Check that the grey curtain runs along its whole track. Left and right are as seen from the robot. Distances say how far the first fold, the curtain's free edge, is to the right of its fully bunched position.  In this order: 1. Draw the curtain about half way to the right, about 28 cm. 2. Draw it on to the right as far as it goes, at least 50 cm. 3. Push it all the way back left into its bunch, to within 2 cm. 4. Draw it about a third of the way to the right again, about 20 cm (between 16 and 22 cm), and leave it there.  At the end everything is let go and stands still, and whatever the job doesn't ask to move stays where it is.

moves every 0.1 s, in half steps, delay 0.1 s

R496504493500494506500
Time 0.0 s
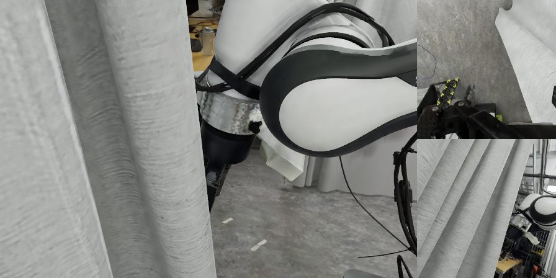C530 R497592351480598510470504405088e619508299

R492506483501490513500
R487512470500480523500
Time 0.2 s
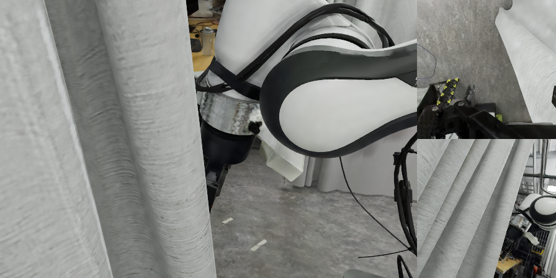C530 R496592351479597510471504404088e619508299

R486514457498474532500
R487514451499468537500
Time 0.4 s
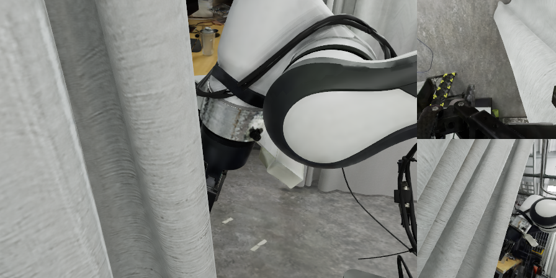C530 R494593349474596510474503403088e620509299

R490514450498466539500
R490512448500466541500
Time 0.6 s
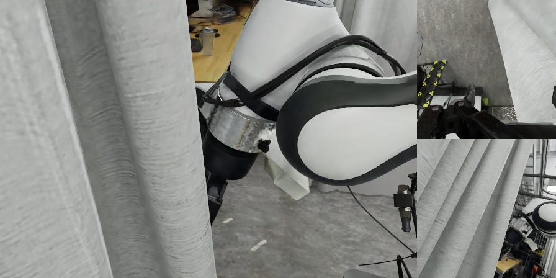C530 R492595346466594507481501402088e624509300

R491512446500466541500
R490512448500468541500
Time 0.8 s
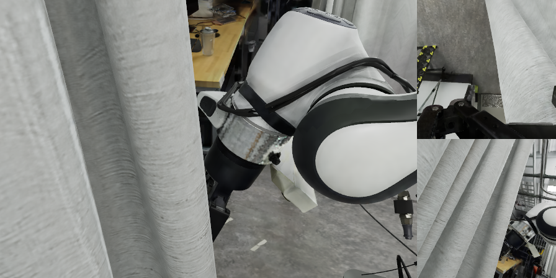C530 R491596343456590504489499401088e627510302

R492512451499470537500
R495508462499476529500
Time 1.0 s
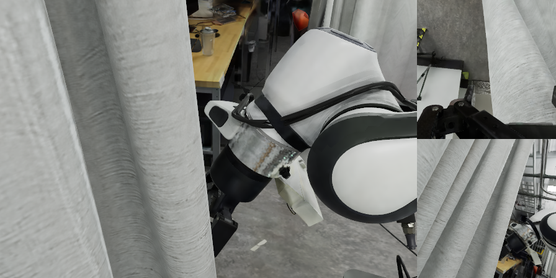C530 R489598339446584500499499400088e631511306

R496504466500478525500
R495500472500480523500
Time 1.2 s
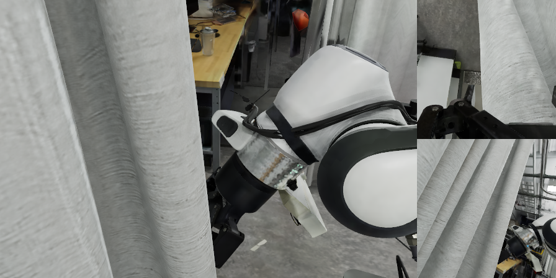C530 R489599336441581497504499400088e633512309

R494498474501482521500
R496500476499484520500
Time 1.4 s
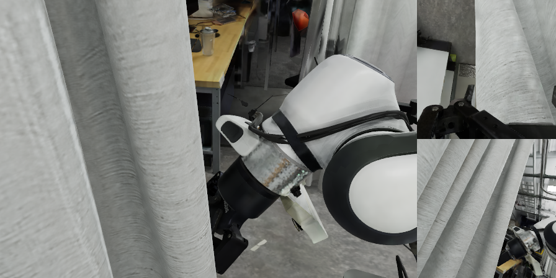C530 R488600334438578494508499400088e634513312

R498498483500488516500
R498498483500488516500
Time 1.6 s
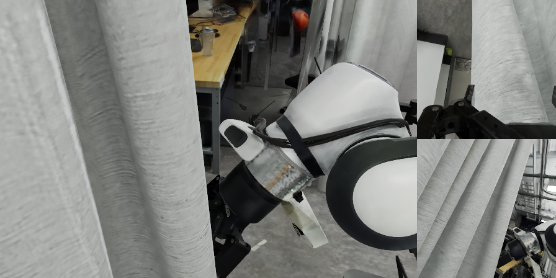C530 R488600334436576493510499401088e634513314

R496498483500488516500
R496498483500488515500
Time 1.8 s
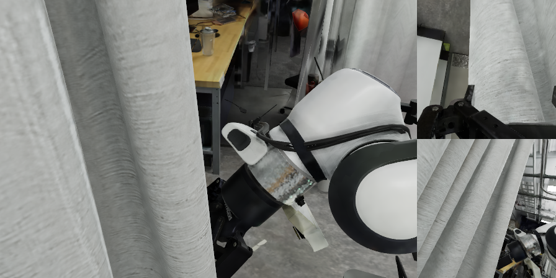C530 R487600333434574492512500401088e634514317

R498496485499490510500
R500494492500494508500
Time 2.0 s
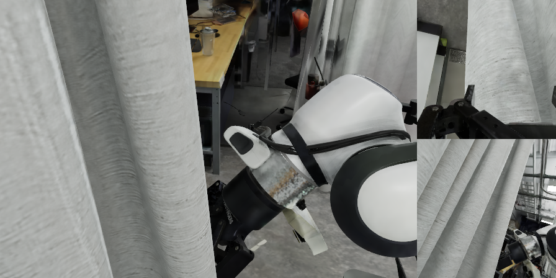C530 R487601331432573490515500401088e635514320

R501492496500496506500
R500492498500498506500
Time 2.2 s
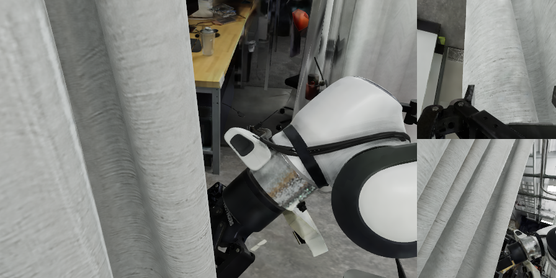C530 R487601331432572489516500401088e635514321

R500494498
R501496496
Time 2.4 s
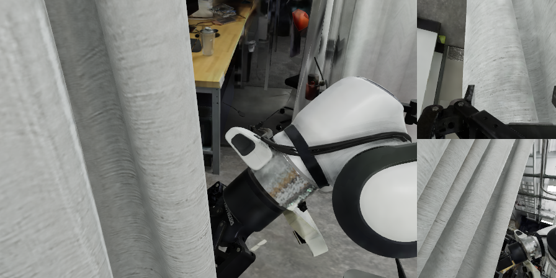C530 R487600331431572489516501401088e635515321

R501496496
hold
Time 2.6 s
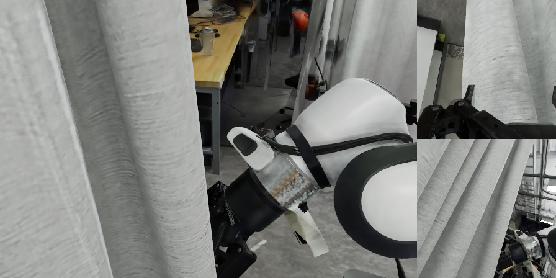C530 R487600331430571489516501401088e636515321

hold
hold
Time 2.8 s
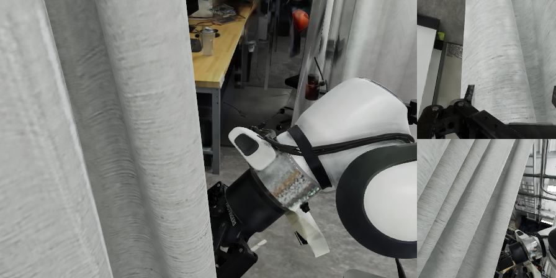C530 R487600331430570489517501401088e636515322

hold
hold
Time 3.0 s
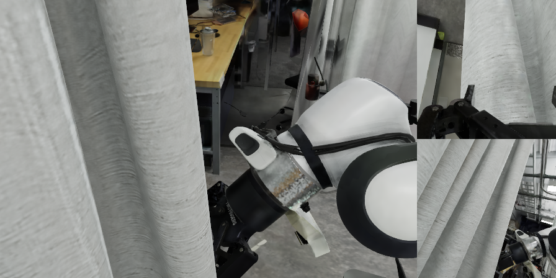C530 R487600330430570489517501401088e636515322

R489502501
R477502500
R465502501
R452504502
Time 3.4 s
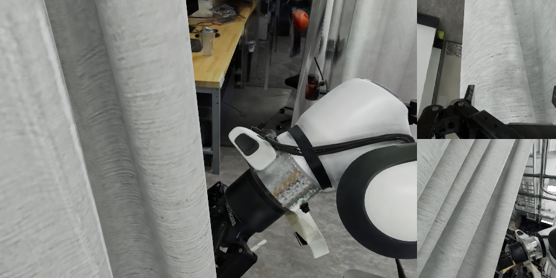C530 R486599330429570488517500401088e635515323

R447504507
R444504509
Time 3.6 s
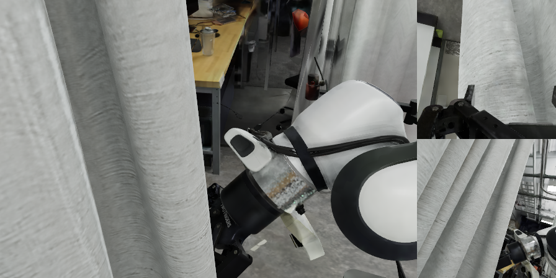C530 R484599329429569488517500401088e633515324

R450504510
R456502512
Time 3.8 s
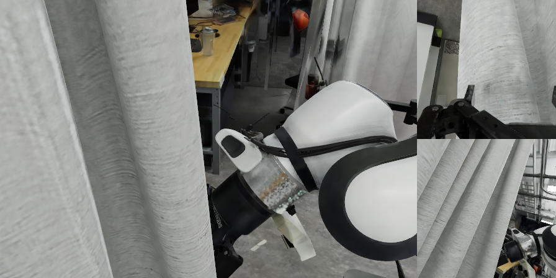C530 R481600329429569488517500401088e630514325

R466502512
R475500510
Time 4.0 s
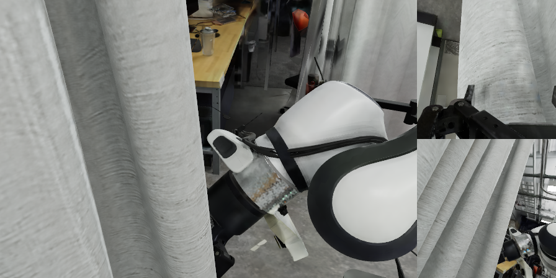C530 R479600329429570488517500401088e627513326

R481500510
R483500508
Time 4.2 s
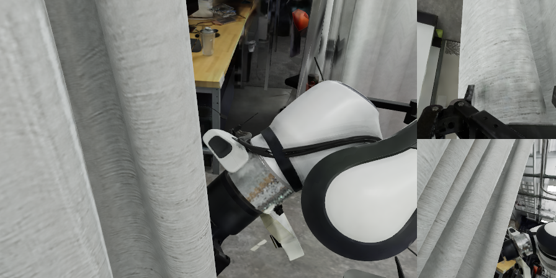C530 R478600330429570488517500401088e626512326

R485500509500500498460
R486500507500500498460
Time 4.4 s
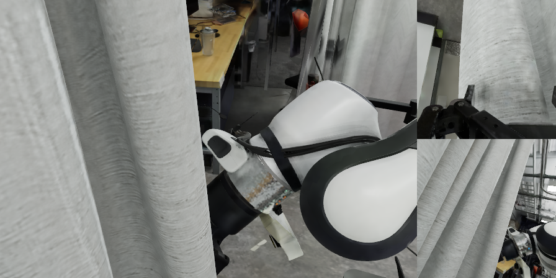C530 R478600330429570488517500401087e625512326

R488500505500500498460
R491500504500500498460
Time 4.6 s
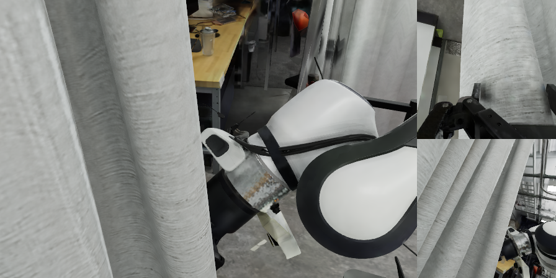C530 R477600330429570488517500401076e625512326

R491500504500500498460
R491500504500500498460
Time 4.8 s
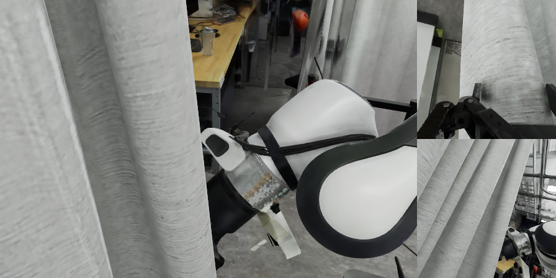C530 R477600330429570488517500401075e625512326

R491500504500500498460
R491500504
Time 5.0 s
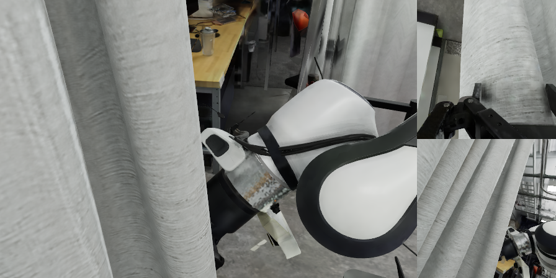C530 R477600330429570488517500401075e625512326

R491500504
R491500504
R491500504
R496500517
R498500532
R505502561
R511500587
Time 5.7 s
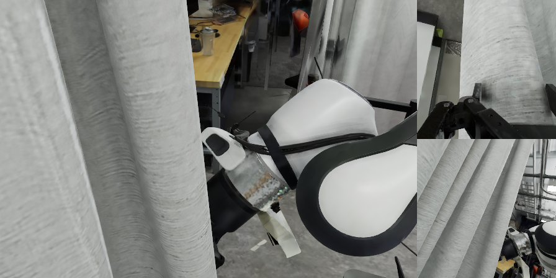C530 R478600331429570488517500401074e625512326

R510500583
R511500589
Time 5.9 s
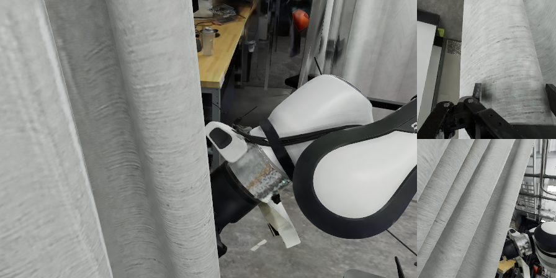C530 R479600336429569488517500401074e627513328

R511500594
R513500602
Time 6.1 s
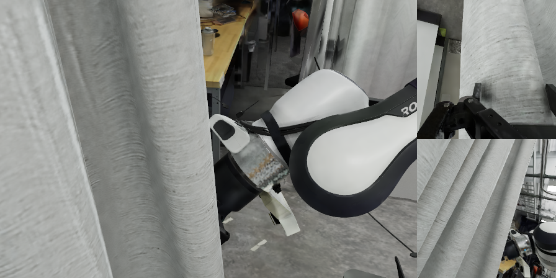C530 R480600342429569488517500401074e628514329

R510500583e494498499
R510500583501500494490e492496498
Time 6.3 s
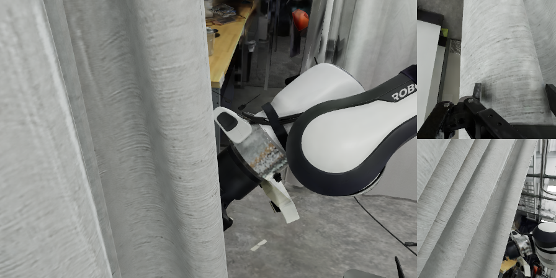C530 R481600348429569488517500401074e629515330

R511500585501500494490
R513500596
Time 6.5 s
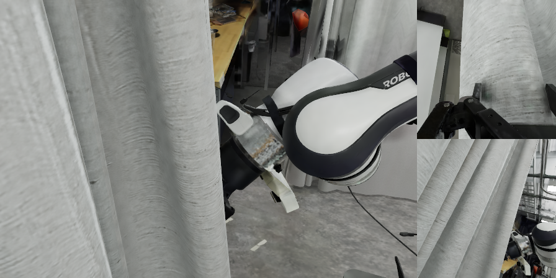C530 R483600354429569488517500401074e630515331

R509500579
R511500581
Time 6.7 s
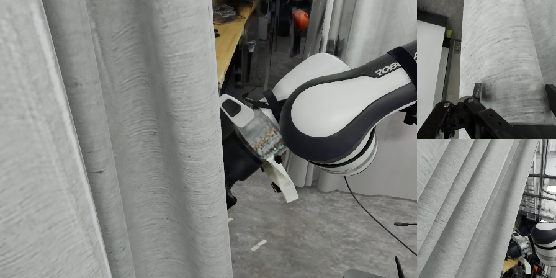C530 R484600360429569488517500401074e630516332

R510500583
R513500594
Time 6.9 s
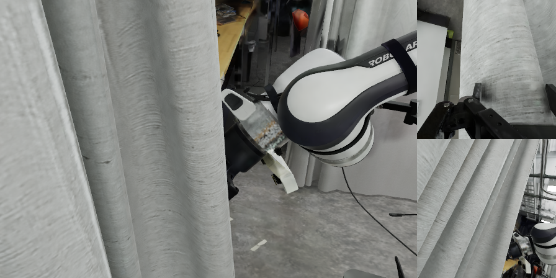C530 R485600365429569488517500401074e630516332

R508500574
R510500577
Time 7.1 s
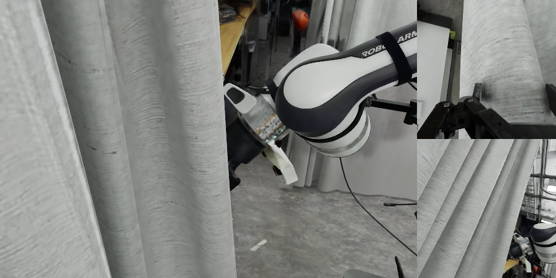C530 R487600372429569488517500401074e630516333

R509500579
R511500585
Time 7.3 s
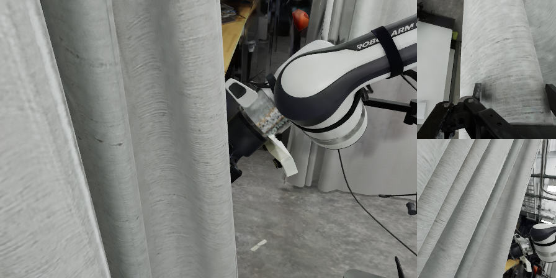C530 R488600377429569488516500401074e630516334

R507500570
R507500564
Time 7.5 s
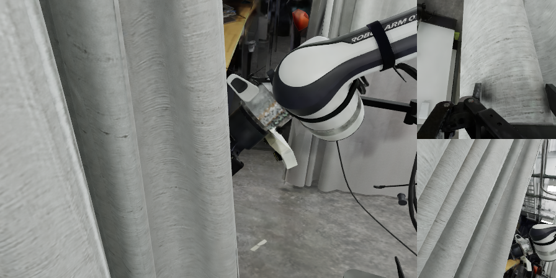C530 R489600383429569488516500401074e629517335

R505500553
R502500548
